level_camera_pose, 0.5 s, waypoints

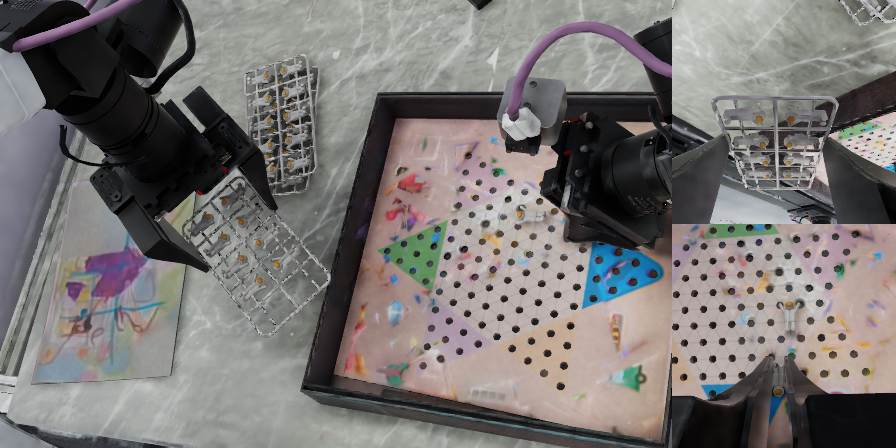R -79 690 341, -80 56 21, 29 5 96, 11. L -365 613 359, -3 100 -1, 80 3 60, 76. Camera 718, -35 82 45, 92 39 0
R480672335420556521529505596011 L409653340497600499580503560076

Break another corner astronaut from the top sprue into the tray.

R480670338418553523528500596000 L371661334497600504482495598036
